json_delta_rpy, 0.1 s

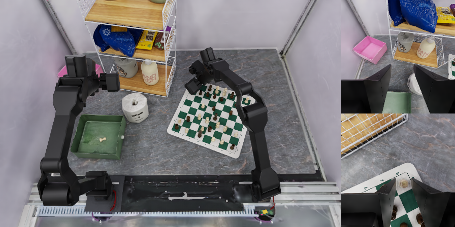R 526 -80 32, 36 34 -87, 69 -73 0, 27. L 353 307 286, 76 2 -65, 3 -100 0, 39. Camera -172 13 946, 49 3 -87, 1 -100 -3

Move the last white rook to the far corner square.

{"right": {"position": {"x": 0.3, "y": 0.5, "z": 1.0}, "rotation": {"roll": 0.1, "pitch": -0.1, "yaw": -0.1}, "grip": 0.31}, "left": {"grip": 0.47}}
